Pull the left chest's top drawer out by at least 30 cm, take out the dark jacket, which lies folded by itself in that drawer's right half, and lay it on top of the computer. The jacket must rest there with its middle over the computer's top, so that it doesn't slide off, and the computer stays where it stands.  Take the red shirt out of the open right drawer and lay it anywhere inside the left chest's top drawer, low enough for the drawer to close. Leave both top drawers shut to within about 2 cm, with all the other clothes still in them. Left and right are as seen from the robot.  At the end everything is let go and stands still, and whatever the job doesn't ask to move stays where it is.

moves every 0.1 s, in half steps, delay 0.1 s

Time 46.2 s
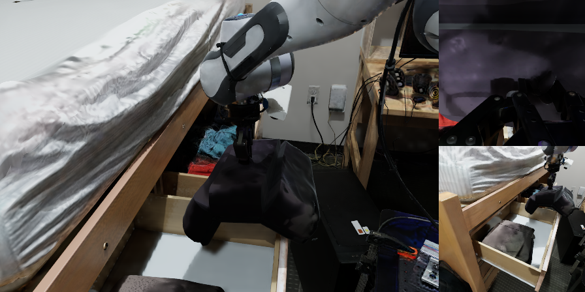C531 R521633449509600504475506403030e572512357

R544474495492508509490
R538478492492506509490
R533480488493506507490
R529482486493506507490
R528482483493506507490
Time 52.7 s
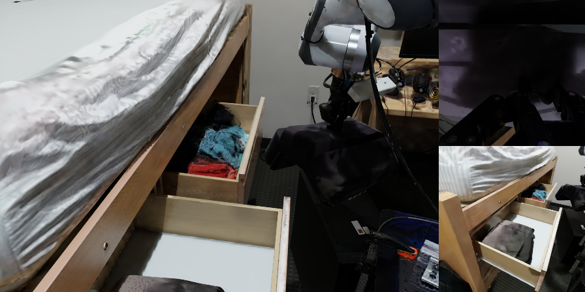C531 R589639500498600509411502455030e574515392

R560546547506512499490
R565554552506514501490
R555544542504510499490
R560546545504510499490
R560548547506512499490
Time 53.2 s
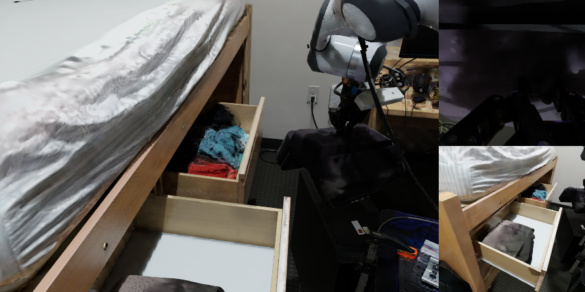C531 R598646506498599510407502463030e573521401

R565554550506514501490
R557544540506510499490
R563546543506512499490
R564548546506512499490
R568554549506516499490
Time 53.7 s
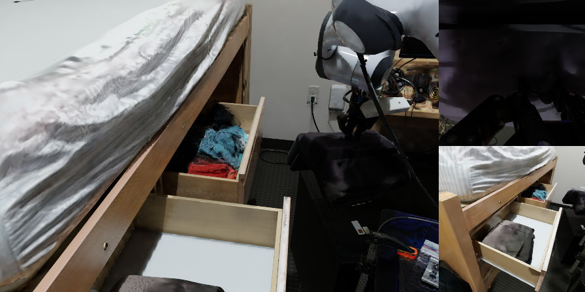C531 R607655513498599511404501473030e573529410

R557544540504510499490
R561550541504512499490
R563554543506514499490
R566560546506518499490
R555550538504514499490
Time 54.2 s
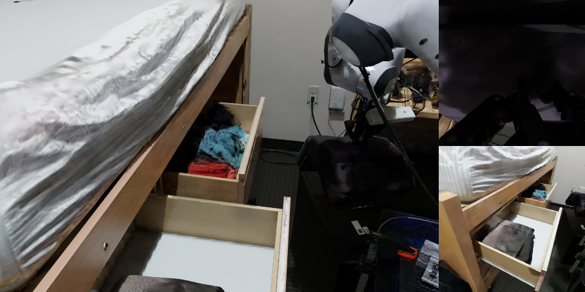C531 R617663519498599513401500483030e576537419

R552560533504514499490
R547570532504514499490
R545582532504514499490
R540566525505510497490
R535574519503506496490
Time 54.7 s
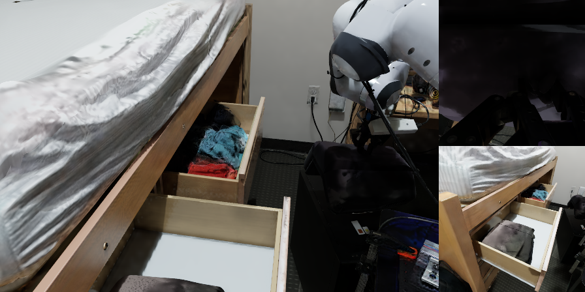C531 R624675524497599514400498491030e579546427

R527580516503504496490
R521590515
R520574510
R521578508505500495490
R521582506505500495490
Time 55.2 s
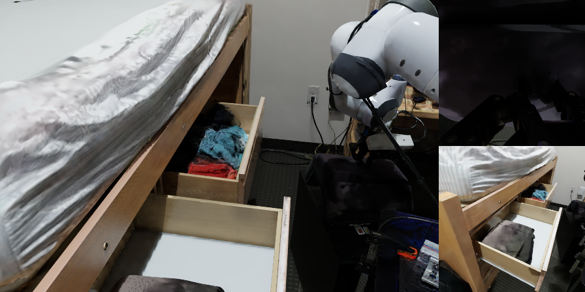C531 R626689526497599514400498494030e581557433

R519592506
R520574504
R522578504
R523582507503496496490
R521572506
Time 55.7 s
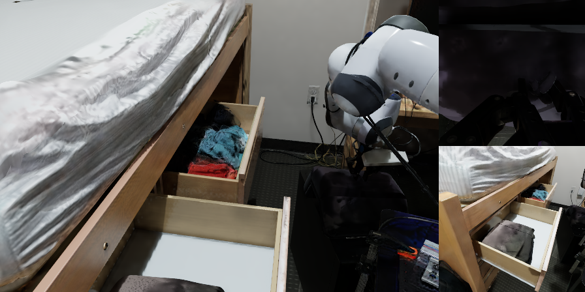C531 R626703526498599514400499495030e583568435

R523580507505498497490
R522586504
R522588502
R520592500
R521584498e542558515
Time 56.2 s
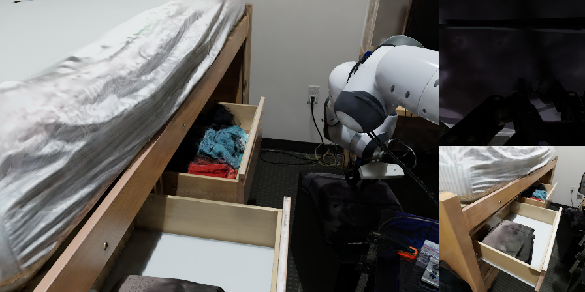C531 R626716527498599515400499495030e587578437

R521574498e544550515
R521558498
R523544499
R523534499
R521534496
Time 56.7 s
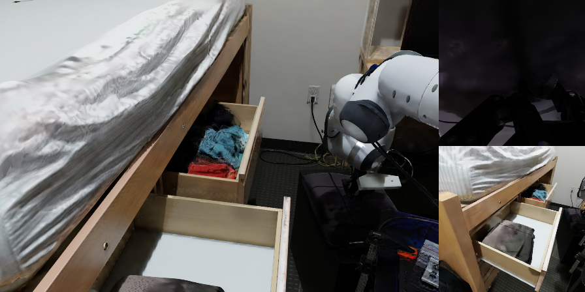C531 R626725527497599515400498494030e591585439

R522530492499498494522e527512510
R520524490499498494522e526504512
R521512488499500496540
R522498484498500498540
R520448484498500498535
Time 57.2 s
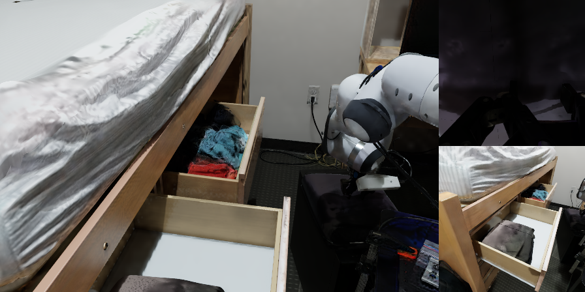C531 R626727529498599516400499494053e593585440

R514402480498500498525
R502366472496498497520
R492346460494498499510
R458352444490486498500
R431366431488476498500
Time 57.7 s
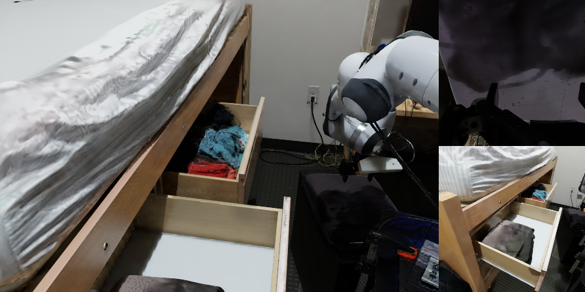C531 R626708535499598520400500494087e591572439

R407386424486468497500
R395402423486464497500
R393410425487462495500
R396414430489462496500
R399414434489462496500
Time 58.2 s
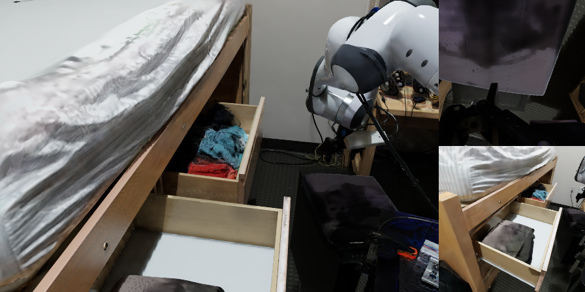C531 R605686532497598518403501477087e581553431

R401414437489464496500
R402412439489464496500
R404412441489466496500
R403414443489466496500
R403416445489468496500
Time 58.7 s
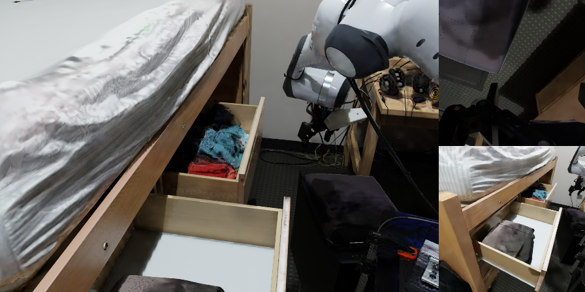C531 R581668530495599516411503455087e573542420

R441446451490478498500
R478474457490488498500
R512500462490496498500
R530514463491498496500
R530516465491498496500
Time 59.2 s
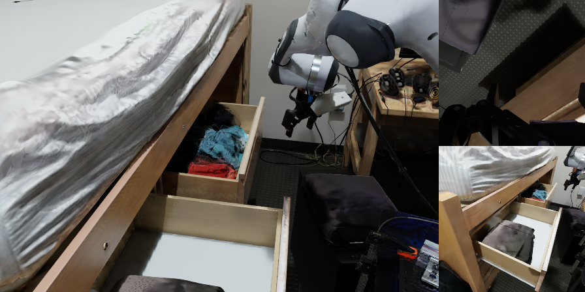C531 R568657527493599515416502445087e571536414

R523514466491498496500
R516510473495498497500
R508502481
R500498488
R495496493
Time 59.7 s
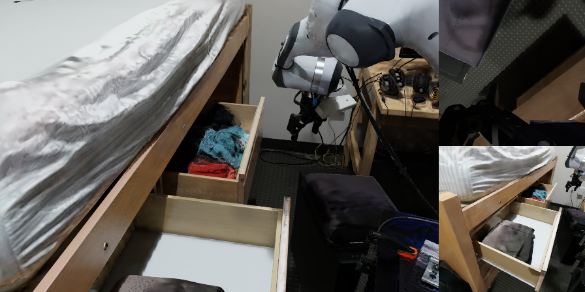C531 R572660524495599511416502445087e572535414

R495496497
hold
hold
R503502505
R503502505
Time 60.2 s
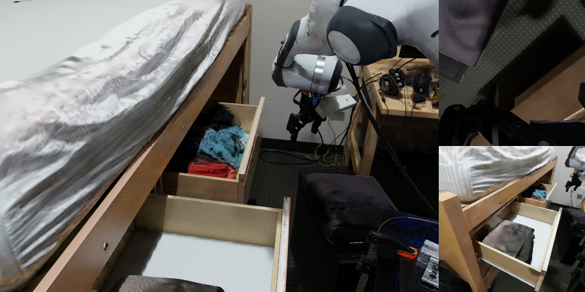C531 R571659522495599511417501445087e572534413

R503502505
R503502507
R503502507
R501502506
R501502506
R501502506
R501502504
R501502504
R501502504
hold
R473502501500486500500
R447504499500470498500
R423504496502458498500
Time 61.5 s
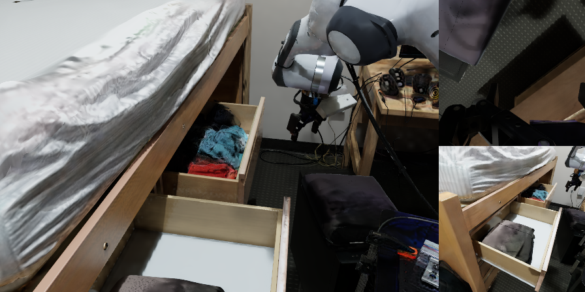C531 R570659523494599511420502440087e571534413

R409504496502452498500
R407502495503450496500
R409502498503448496500
R413504498503448496500
R413506498503448496500
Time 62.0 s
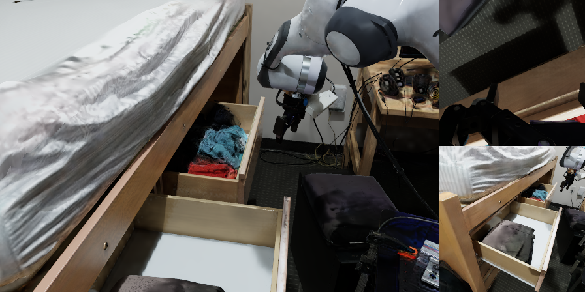C531 R555659522491599511439504421087e570535412

R414508499501450496500
R414510499501450496500
R413512498501448496500
R414516499499448496500
R409524504499462496500
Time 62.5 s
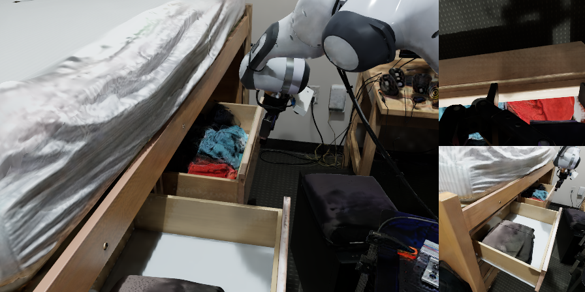C531 R537658521489599511470508405087e568538412

R408530510496478497500
R407536514496488497500
R411550516496494497500
R414562519
R423566519495502497500
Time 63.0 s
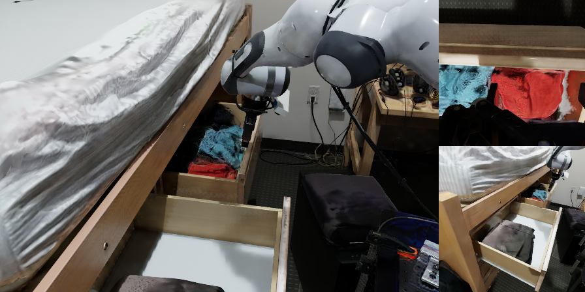C531 R521662523488599511481509402087e566547414

R441584517495504497500
R456596513495504497500
R472592508495504497500
R489584504495502497500
R500574500
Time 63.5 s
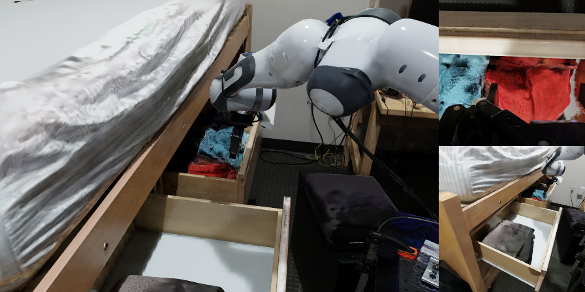C531 R515676525489599510482508402087e565560418

R511554496
R518538493
R520522492
R520514490
R526510485
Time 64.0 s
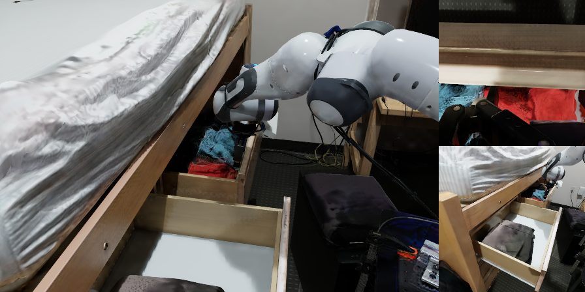C531 R519682525491599510481508402087e566565420

R529506479
R540504474
R553502470
R573502464492500500500
R588502461488500498500e500448488
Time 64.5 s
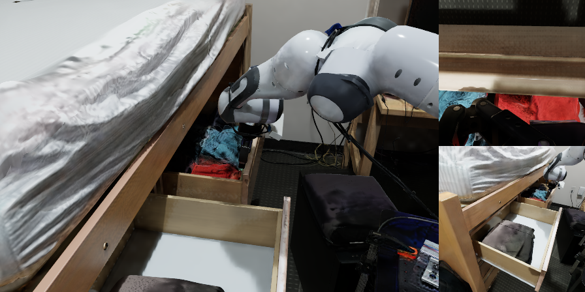C531 R524683525490599511481509402087e566563420

R601500457486500497500e504448491
R607500457485502495500
R603498454485500495500
R595498454485500495500
R564484458486500499500
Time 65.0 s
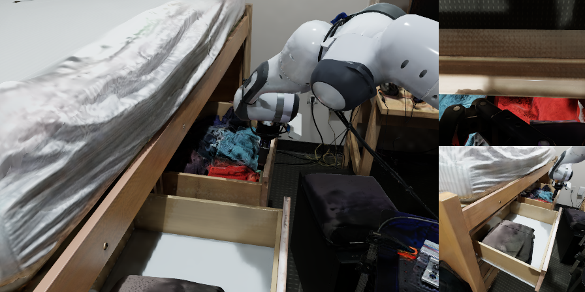C531 R540683523493600507480505402087e567557420

R534470464489500502500
R496434471491500502500
R470404476491500504500
R460370477491500502500
R458348477492502500500
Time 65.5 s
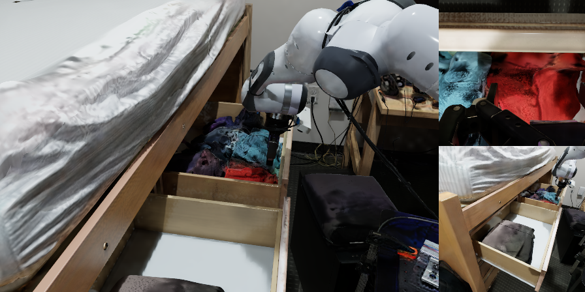C531 R543674522493600504482503402087e568550419

R475384474492504500500
R488428469492506498500
R503474466492506498500
R511500468493506496500
R510506471493506496500
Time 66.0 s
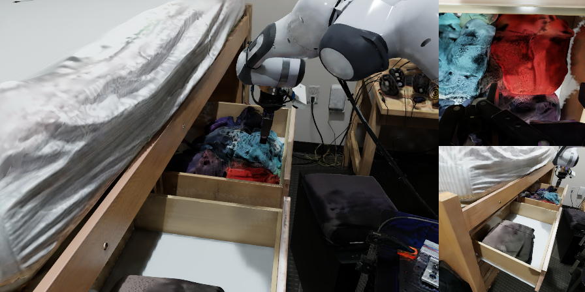C531 R539659523491600504482503402087e569541415

R505502475493504496500
R502498480495504497500
R498494487
R499492494
R500492498
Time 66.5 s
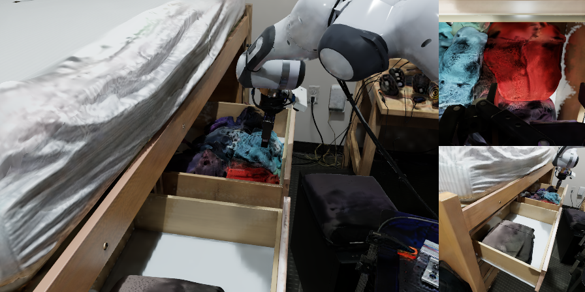C531 R540660519494600501480500402087e568541414

R502494500
hold
hold
hold
hold
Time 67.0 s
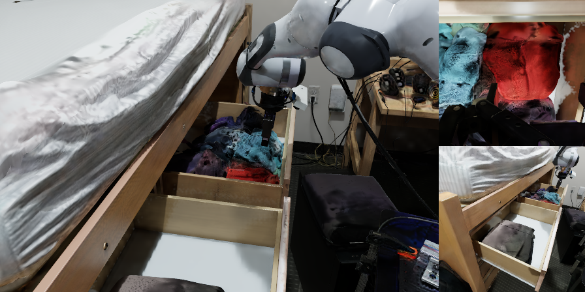C531 R540659519494600501480500402087e568540414

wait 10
R492520500500514502500
R485538501498530502500
R481554502498546502500
R476566505498552502500
R473570513500556500500
R470572516502556500500
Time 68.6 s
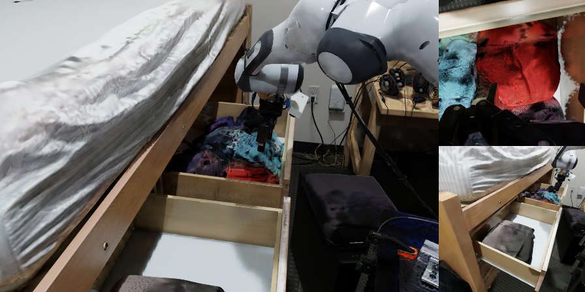C531 R538665516493600498461496408087e567543414

R467572520504556501500
R467572520504556501500
R469576520504556501500
R469580520504556501500
R473592521504548501500
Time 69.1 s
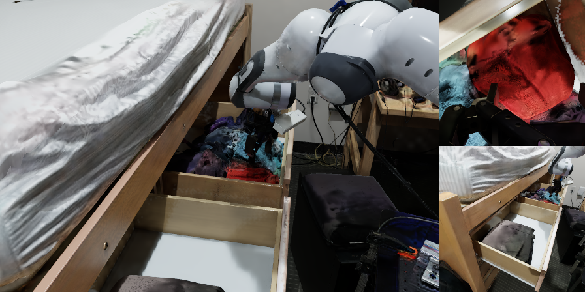C531 R535676516493600498433494426087e565553416

R477598522504540501500
R479598522504530501500
R483588523506524501500
R485574525506516501500
R485562523505510503500
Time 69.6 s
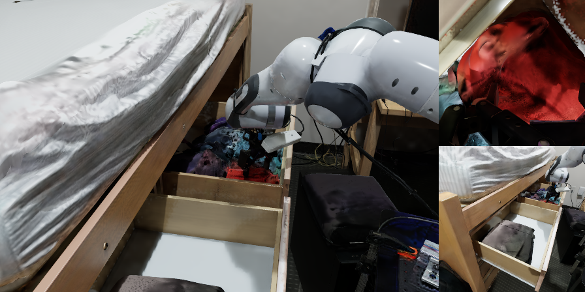C531 R533691516495600499419495442087e564565417

R485552523505506503500
R485544521505504503500
R488534520505504503500
R488530518505504503500
R489530516505504503500
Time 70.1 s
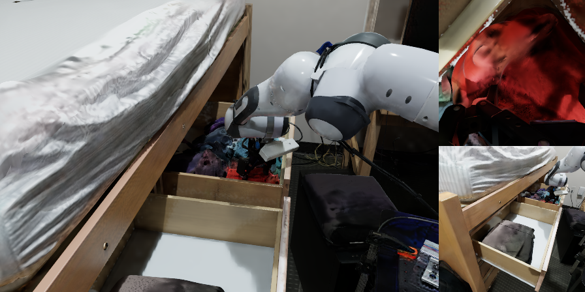C531 R532698517495600499418495443087e565571419

R489530516505504503500
R489530514505504503500
R489530514505504503500
R489528514505504505500
R491524514505504505460
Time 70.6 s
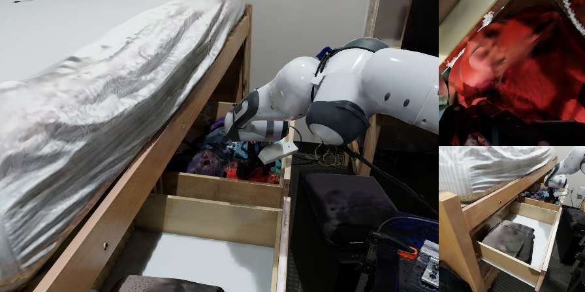C531 R532701517495600499418495444087e565574420

R491518514505504503460
R491514513505502503460
R492516509504502503460
R495520503504502503460
R498522502502502502460
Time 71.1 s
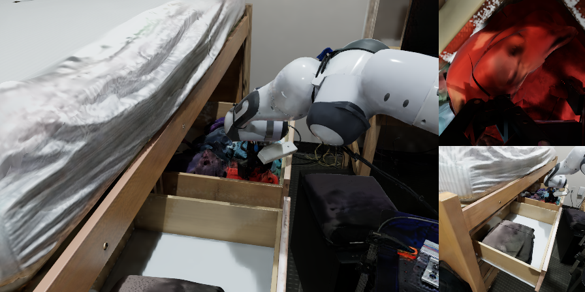C531 R531700518494600500417495444061e566574420

R498522502502502500460
R498520502502502500460
R498520502
R498518502
R498518502
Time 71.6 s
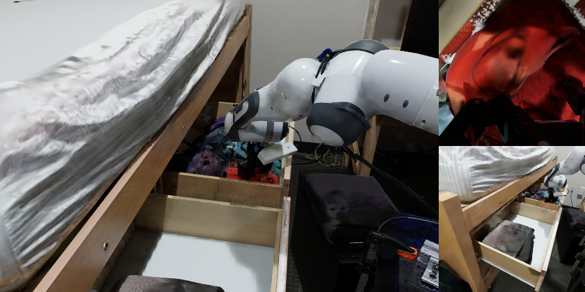C531 R531701518494600500417495444061e566575420

R498518502
R498518502
R498518502
R498518502
R498518502
R498518502
R498518502
R498518502
R498518502
R498510502
R498504502
R498490502
R498474502
R498450502
R498428502
R500396498
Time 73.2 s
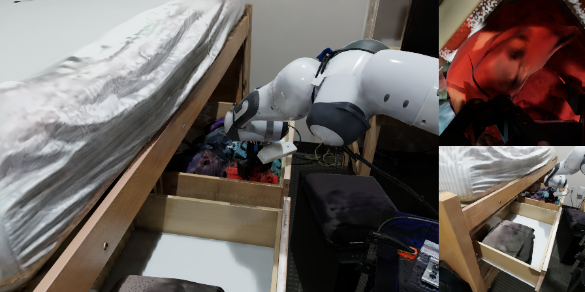C531 R531699519494600501417495444061e565572419

R502372492
R505354485
R508342479
R515332477
R520326473
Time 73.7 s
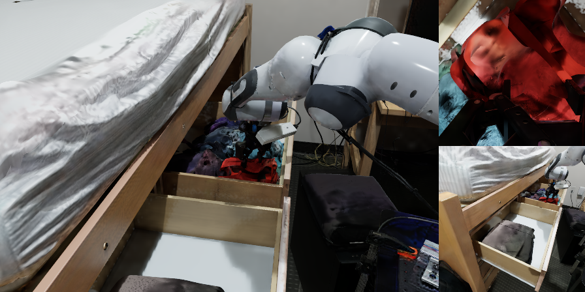C531 R529679522493600504417496445061e563560416

R519322465
R518322455
R507336426
R499350398
R501394406494502501490
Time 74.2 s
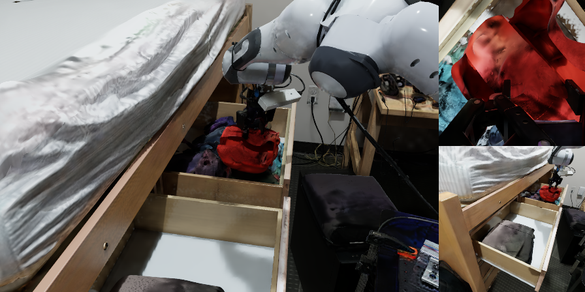C531 R529653520493600504417497444061e563545409

R499422398494502501490
R501440396494502501490
R501442394
R504450419
R499454416e512438431
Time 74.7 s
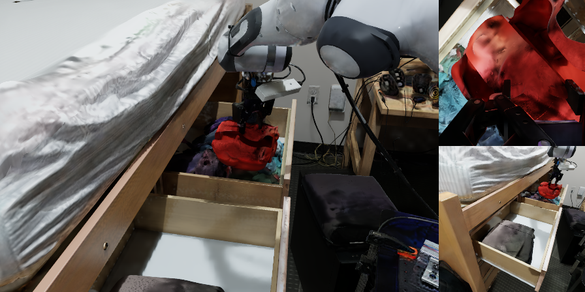C531 R525642505494600502417496444061e562532397

R498458412e515438428
R493460403
R487466393
R484470389
R486474387
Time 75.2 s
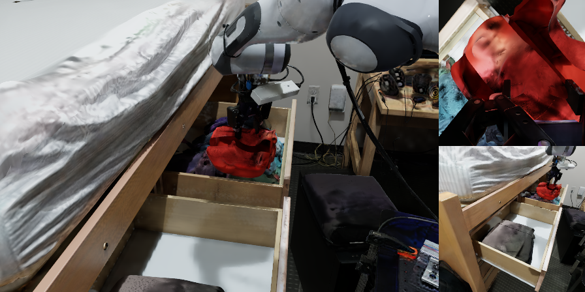C531 R522639490495600502417496444061e562526386

R497476418
R498476418
R498476418500500502490
R495476407
R497476426
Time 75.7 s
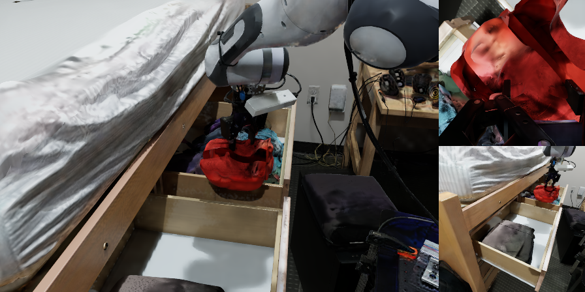C531 R517639474495600502418497443061e564521374

R494476419
R493476417
R491476406
R497476426
R496482422
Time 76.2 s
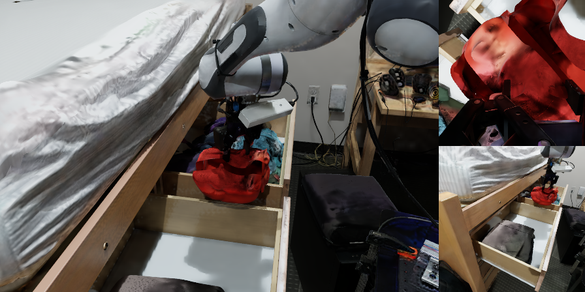C531 R513639461495600502418497443061e566518367

R496486420
R494490409
R493506407
R492522409
R493536413
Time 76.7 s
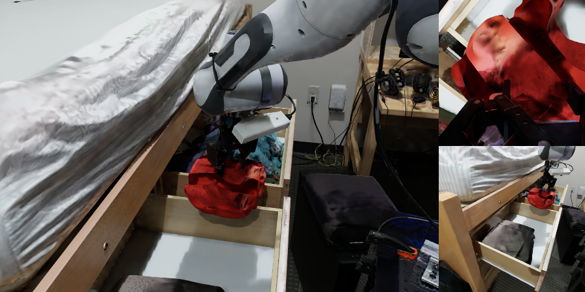C531 R510641447496600503418498443061e568515359

R495552427497502505490
R496564440499502506490
R498570453499504506490e479526483
R502580472e468540489
R503586486
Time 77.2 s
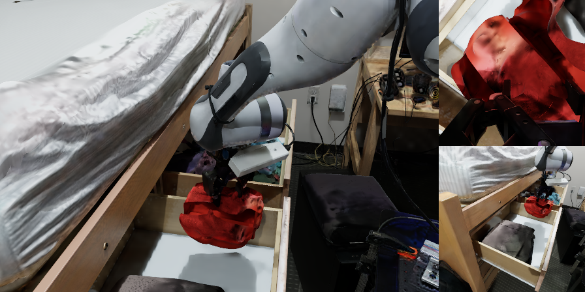C531 R508653432494600501417496444061e566518355

R503592496
R499562506
R493560513
R489562516503496505490
R487574516503496505490
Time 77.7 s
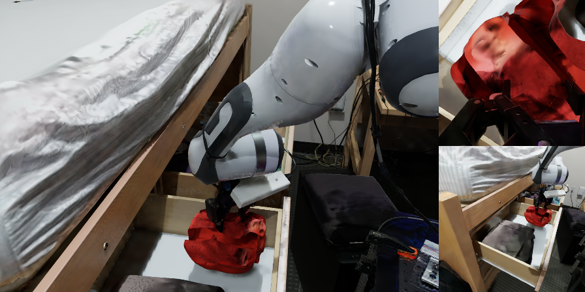C531 R510670429495600501417497445061e559527355

R489556516503496505490
R490564516
R490568516
R489580514
R490558516
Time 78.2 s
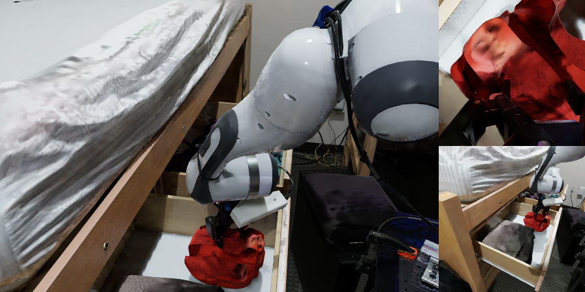C531 R510683429495600500417496445061e554536357

R490564518
R488568518
R487550516503496505490
R488546518
R490542518
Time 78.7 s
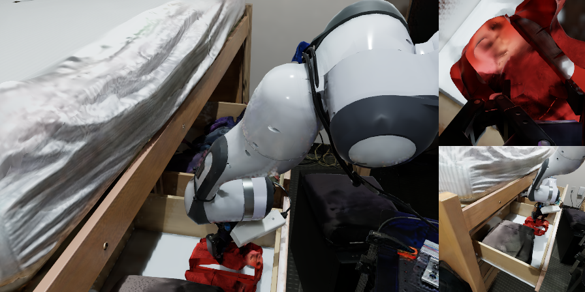C531 R510697429495600500417496445061e550546360

R491536514
R491530513
R491526504502496502526
R492524500500496502526
R492522498500496502526
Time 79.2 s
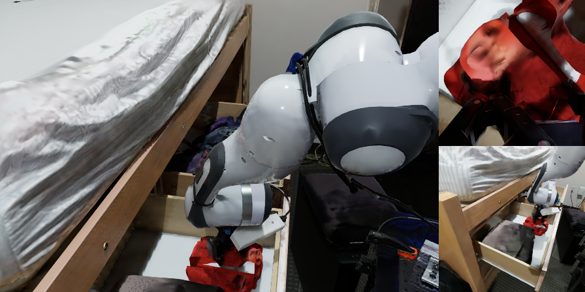C531 R509700431494600502417496445065e548550362

R494520499500498502519
R503516505500498500509
R507512507
R507510507
R507508506
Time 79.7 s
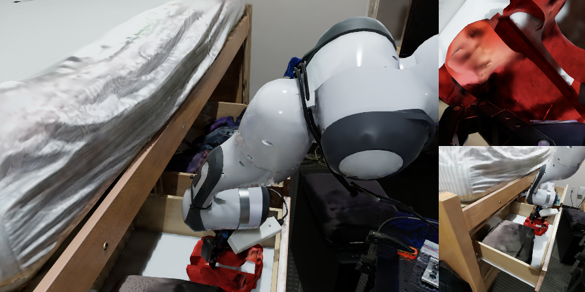C531 R507702430494600501417495444088e548551362

R507508506
R507508506
R507508506
R507508506
R507490506
R507472506
R507438506
R507404506
R514364501
R518336490
R546344485496486501500
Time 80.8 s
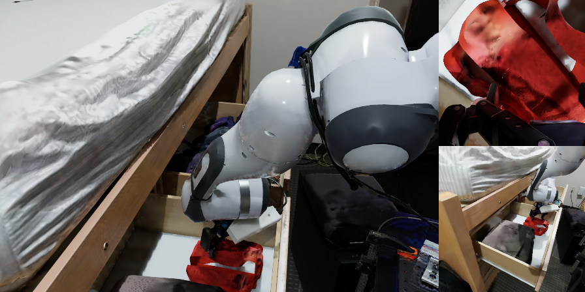C531 R507693434494600504418497443088e550546361

R571362482496474501500
R601388486496460501500
R616404493496452499500
R617414498498452500500
R605422495498456502500
